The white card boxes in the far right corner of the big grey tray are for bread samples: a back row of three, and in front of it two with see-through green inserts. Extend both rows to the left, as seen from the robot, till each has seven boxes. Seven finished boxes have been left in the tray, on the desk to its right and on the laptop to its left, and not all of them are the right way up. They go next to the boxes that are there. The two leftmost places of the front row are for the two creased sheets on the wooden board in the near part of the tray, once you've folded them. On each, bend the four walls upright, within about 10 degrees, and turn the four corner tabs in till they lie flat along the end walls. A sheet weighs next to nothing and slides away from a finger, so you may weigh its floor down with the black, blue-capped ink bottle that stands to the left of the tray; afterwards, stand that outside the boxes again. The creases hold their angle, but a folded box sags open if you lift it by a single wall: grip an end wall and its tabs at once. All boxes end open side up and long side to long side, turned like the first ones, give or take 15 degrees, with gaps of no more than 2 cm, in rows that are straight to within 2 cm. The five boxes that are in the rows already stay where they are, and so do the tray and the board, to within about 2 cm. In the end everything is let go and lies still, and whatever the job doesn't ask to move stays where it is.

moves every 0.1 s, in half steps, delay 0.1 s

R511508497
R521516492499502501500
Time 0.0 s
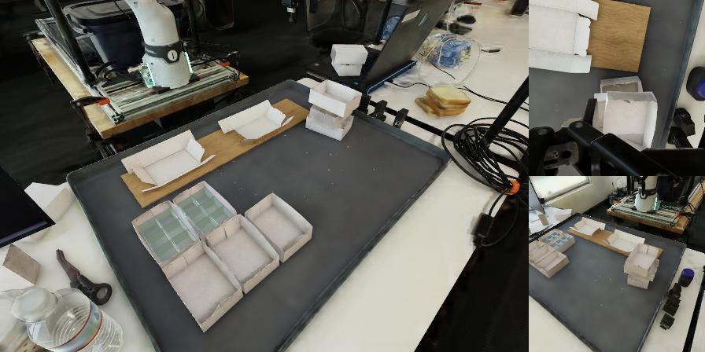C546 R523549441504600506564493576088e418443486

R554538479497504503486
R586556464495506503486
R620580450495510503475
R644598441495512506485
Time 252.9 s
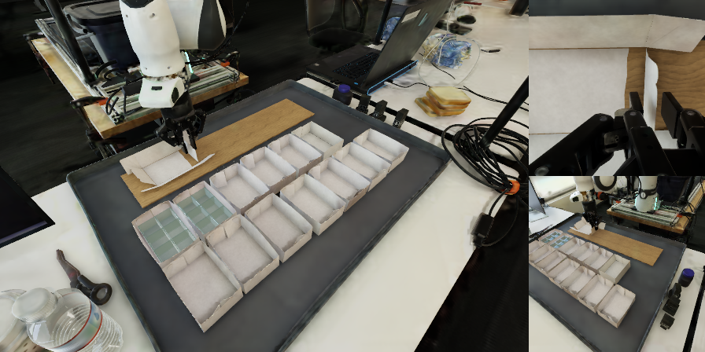C546 R447611387502600503574497567025e432453450

R503502497
R503502497
R503502497
R503502497
hold
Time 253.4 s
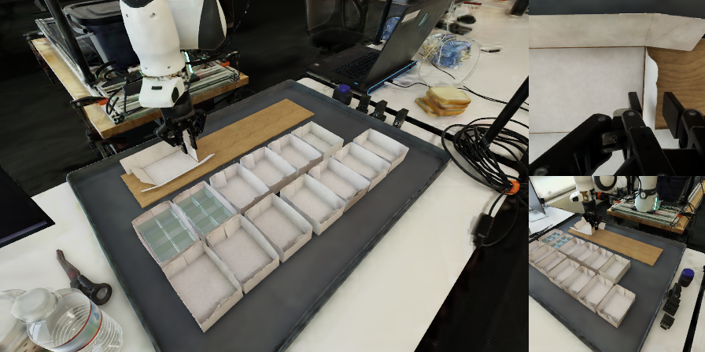C546 R448611386502600502574497567026e432453451

hold
hold
R499488499
R499474499
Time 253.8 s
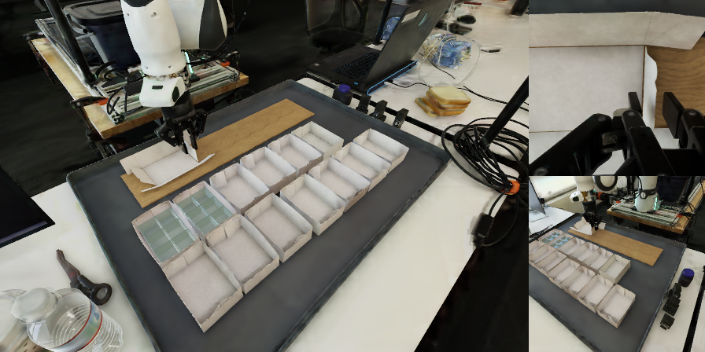C546 R448611386502600501574498567026e432453451

R499448499
R499424501
R484430494
R468442485
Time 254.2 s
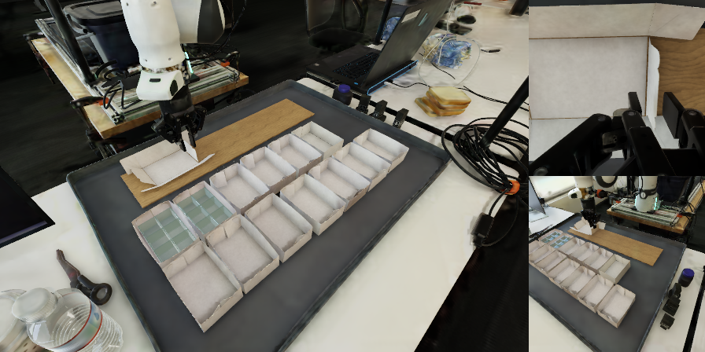C546 R448606384501600499575499566026e430451454

R434464457503498503513
R404482430503496505513
R384492407502494507521
R375498391503494508512
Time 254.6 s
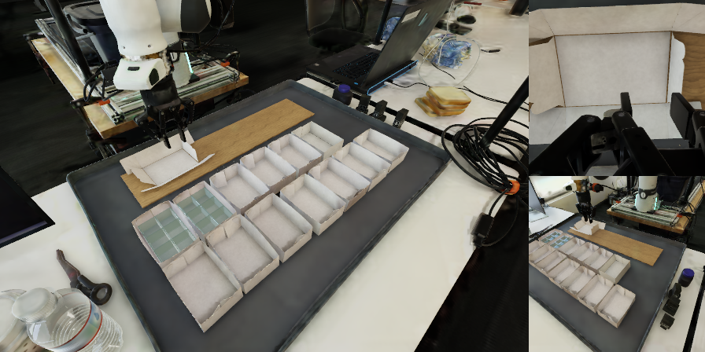C546 R440600378502600497576500565039e425449456

R393506404503494508521
R416512420505494507511
R452514449506494505509
R477514471507494504500
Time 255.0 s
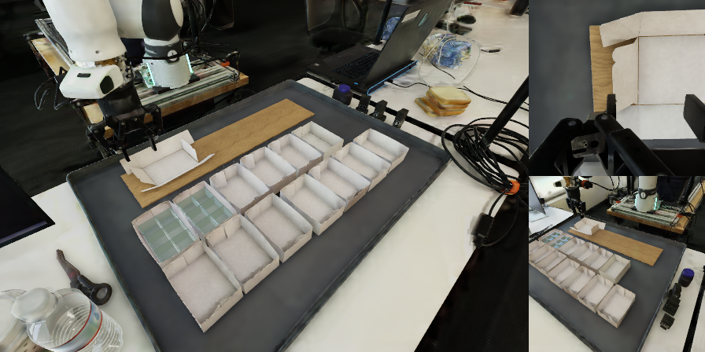C546 R425598365500600495576504565060e424451451

R489512485509494502500
R494510492507494501500
R495506493507496501500
R495506493507496501500
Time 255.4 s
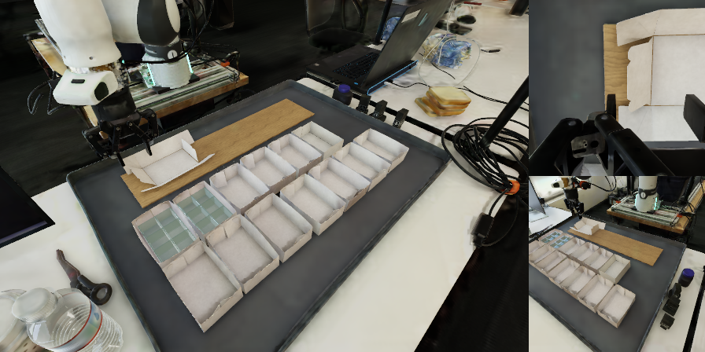C546 R424599363498600496575504566060e425453449

R495506493506496500500
R494504495
R494504497
hold
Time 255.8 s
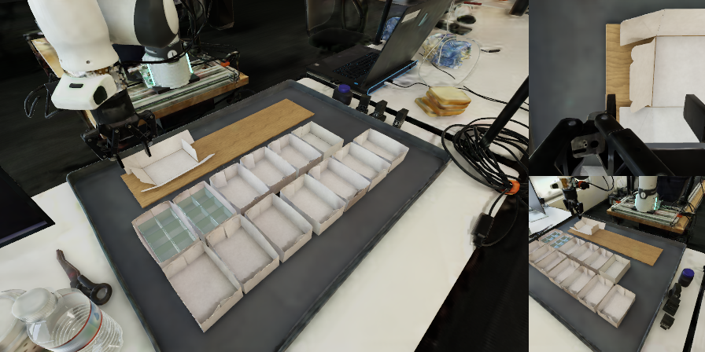C546 R423600363498600498574503567060e426453447

hold
hold
hold
hold
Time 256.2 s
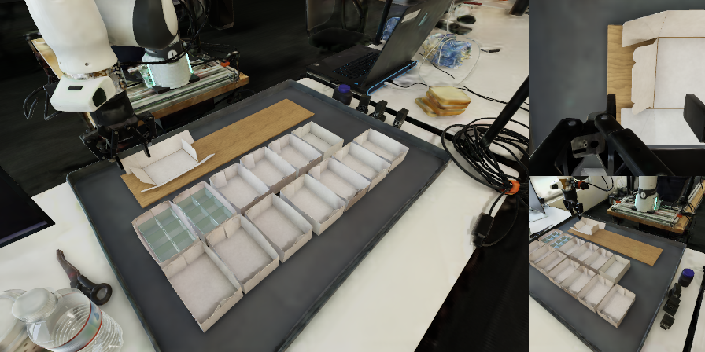C546 R423600363498600499574502567060e426454447

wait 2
R499512501
R499526501
R496552502499498501500
R491574498
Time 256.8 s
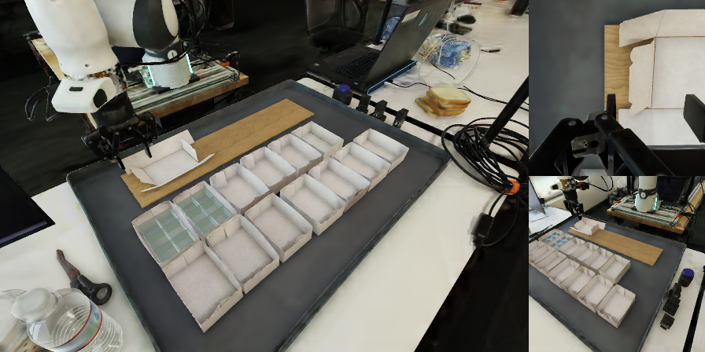C546 R423602363499600499574501567060e426454446

R490580493497496503500
R488580489496496504500
R489562485496496504500
R491546484496496504500
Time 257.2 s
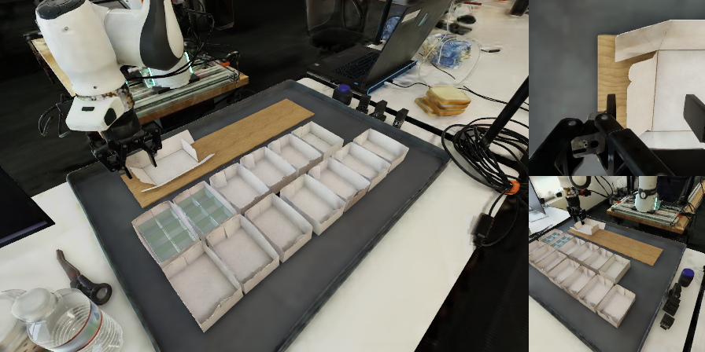C546 R423612365500600500573500568060e428458440

R492524482495498503500
R491508484495498503500
R489498485493500502484
R489496488493500502484
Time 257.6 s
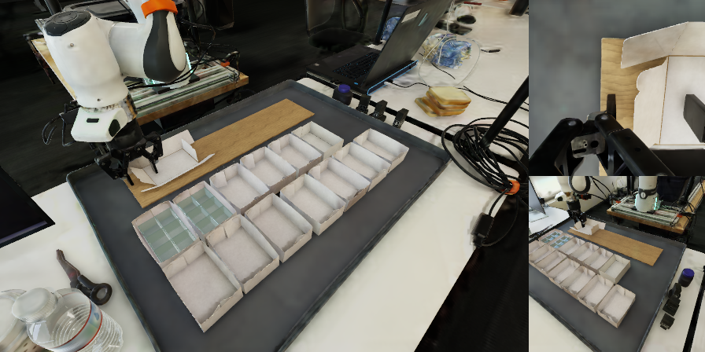C546 R422615364499600501573500569058e429461436

R493490493495500503469
R497486497496498502480
R504478504496498502469
R513468512496498502478
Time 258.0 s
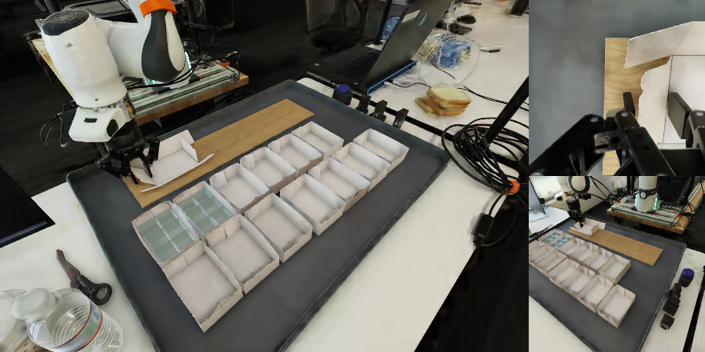C546 R422615363499600500573500569030e429461436

R515470519496498502482
R516472527497500503492
R509478526497500503488
R504482522499502504494
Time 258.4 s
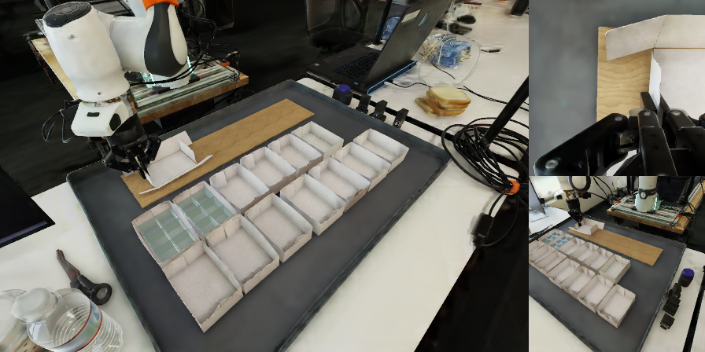C546 R424613364500600499572501569005e429460438

R498486517
R496488513
R496488513
R496488513
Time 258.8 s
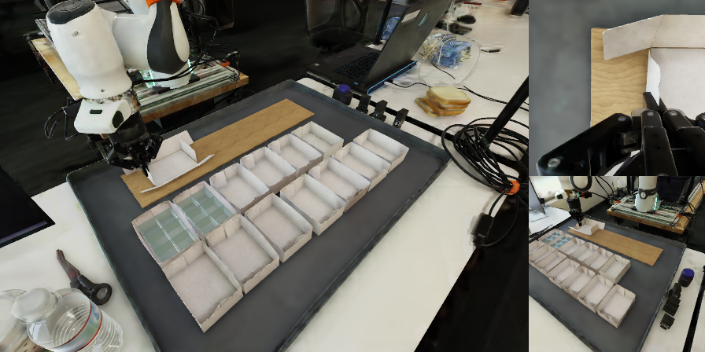C546 R425612365499600499572501569002e430459439

R498488511
R499490507
R500494503
hold
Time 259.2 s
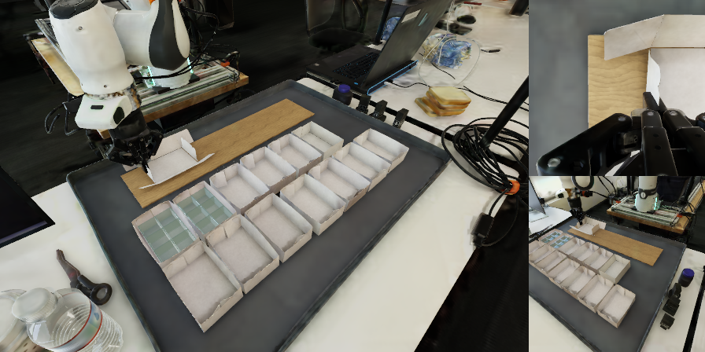C546 R425611366498600499573502569002e430458441

R498502496497500500524
R498504496497500500524
R498504496497500500521
R500504497500498500511
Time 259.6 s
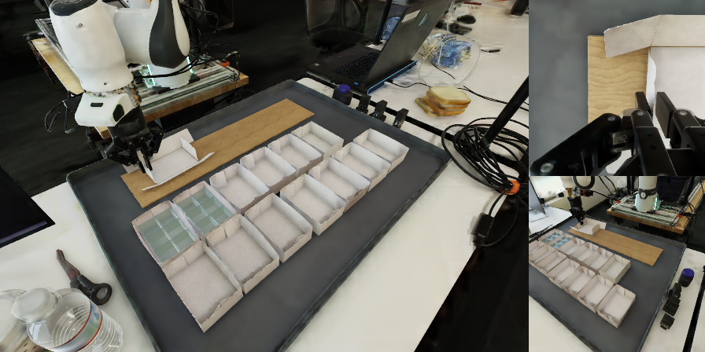C546 R425610367498600498573502569019e429457442

R500504497
R500504497
R500504497
R500504497
R500504497
R500504497
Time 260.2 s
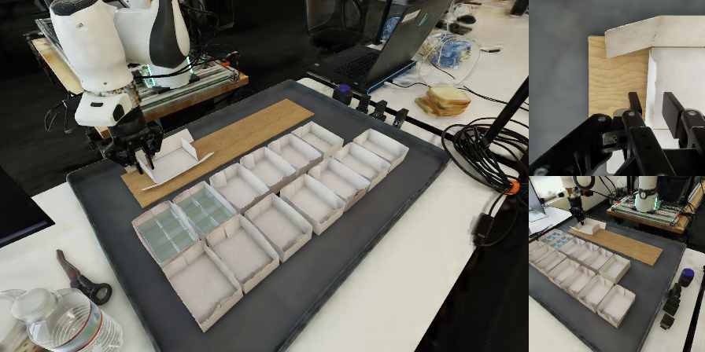C546 R424610367498600498573503569026e429457442

R500504497
R500502497
R498488496
R498474496
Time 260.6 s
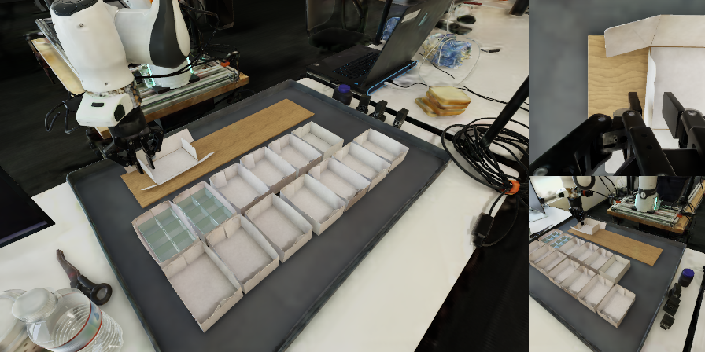C546 R425610367498600498572503569026e429457442

R500450497
R499426501
R510430507501488499500
R522440512503474497500
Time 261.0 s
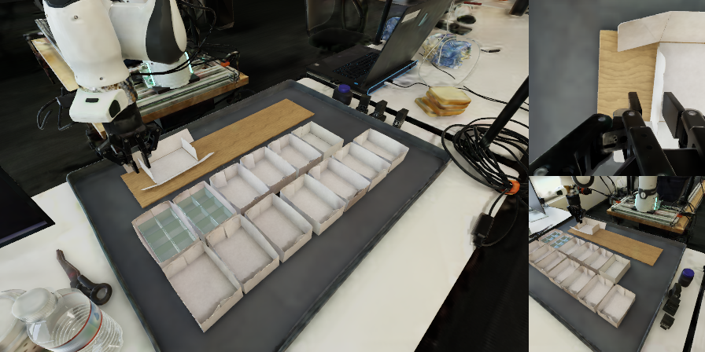C546 R424606364497600497571504571026e428456443

R538462515503444497510
R545478519504420498510
R555488520503400500515
R558490517503388500508
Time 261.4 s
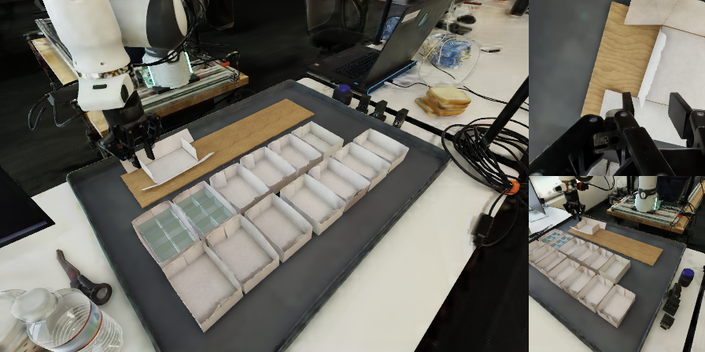C546 R429602364499600496547504588037e426453447

R556488513501382499514
R554486508501380499508
R551484503499380499514
R552484501497382500507
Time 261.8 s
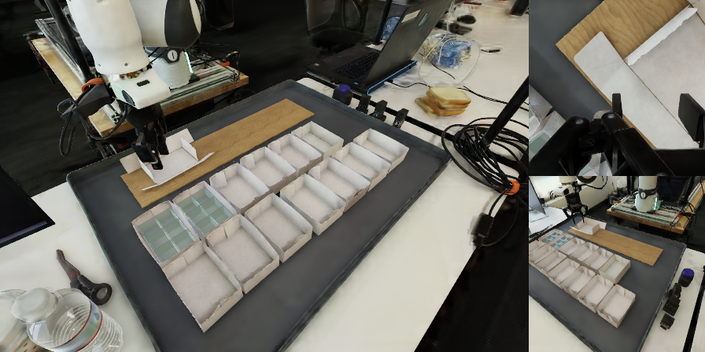C546 R438602365502600496489504599053e427454447

R544484502499396501510
R537486504499412501500
R523488504500440500500
R512488505501462501500
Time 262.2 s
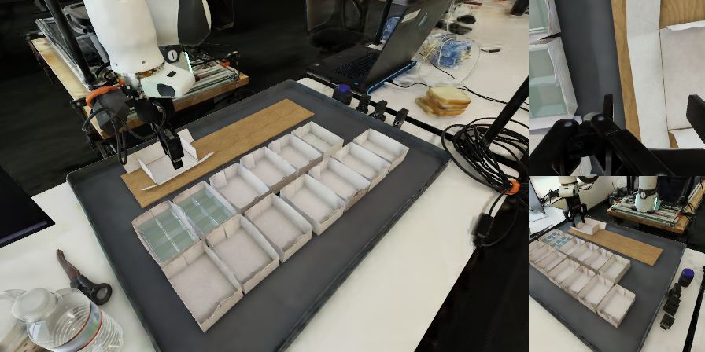C546 R446602364504600495441506580064e427454447

R502490504501480501500
R499490504503490503500
R497490506504494501500
R497490506
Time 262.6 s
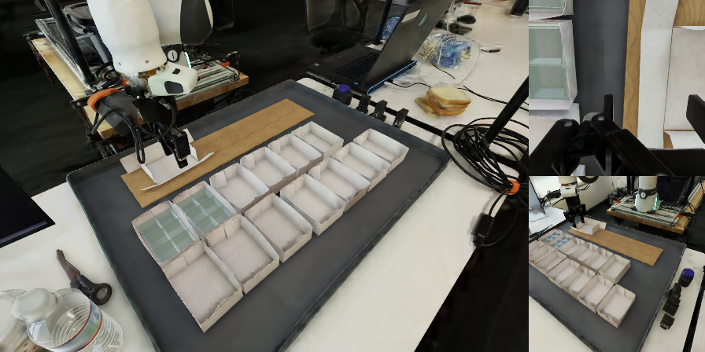C546 R447601364504600495432507573064e427454447

R497492506
R499492504
R499492504
R502492504
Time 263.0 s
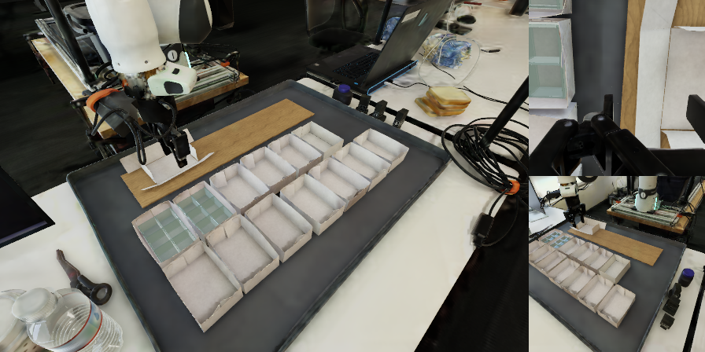C546 R446601364504600496431505572064e426454447

R502494504
R500496503
hold
hold
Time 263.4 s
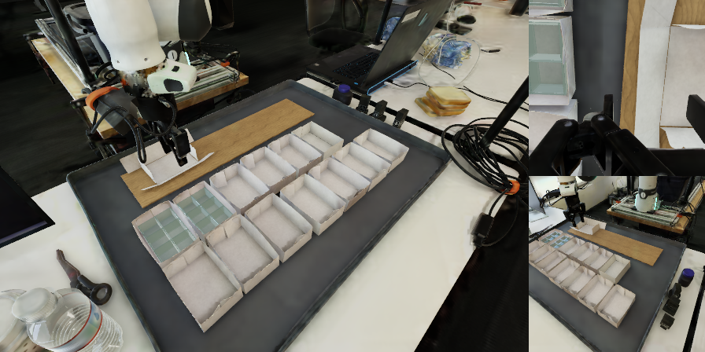C546 R447600365504600497431505572064e426453447

R500502503
R500502503
R500502503
R500502503
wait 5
R500516500
R500530500
R500554497
R501576493
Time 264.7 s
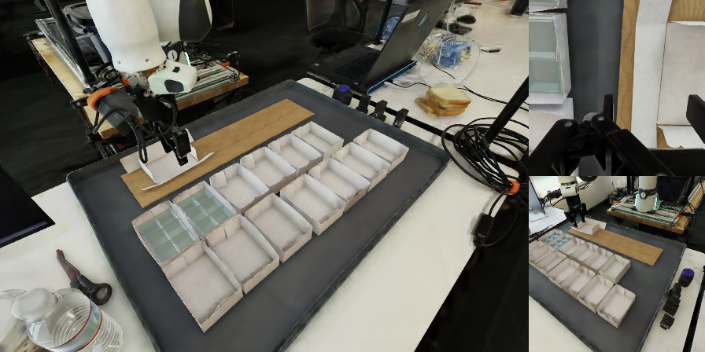C546 R446601366504600498431504572064e426454447

R501588490
R501590487
R501574484
R502556480
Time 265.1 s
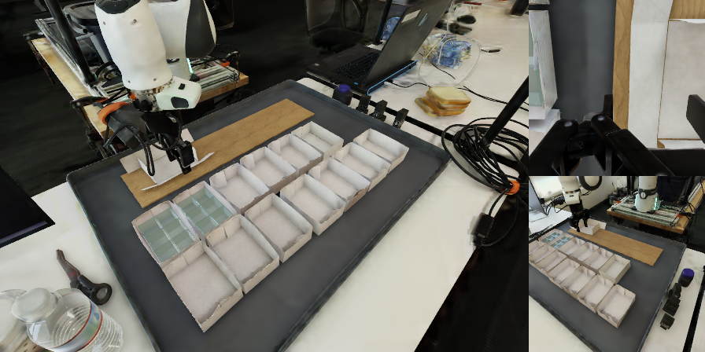C546 R446611368503600498431503573064e428457441

R503534476
R504518474494498497500
R506508473494498497484
R506506476494498497484
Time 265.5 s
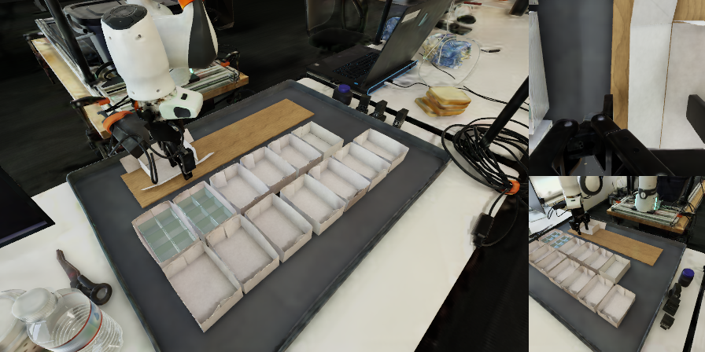C546 R446614368503600498431503573063e429460438

R505504480497498497470
R502502483497498497480
R495492490496498496467
R489482498496498496476
